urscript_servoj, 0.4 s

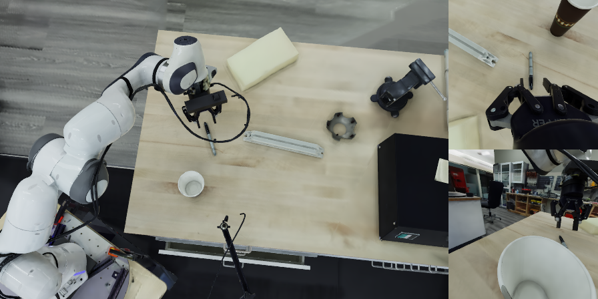R joints 3 50 -8 -65 -17 99 -51, 686 -125 63, -28 -37 -88, -80 60 0, 55. Camera 352 -442 1355, 22 15 -96, 57 -82 0
servoj([0.0517, 0.8764, -0.1477, -1.1423, -0.2892, 1.7345, -0.8904])
rq_move(95)

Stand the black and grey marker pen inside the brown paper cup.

servoj([0.0517, 0.9125, -0.1474, -1.1651, -0.2892, 1.7886, -0.8679])
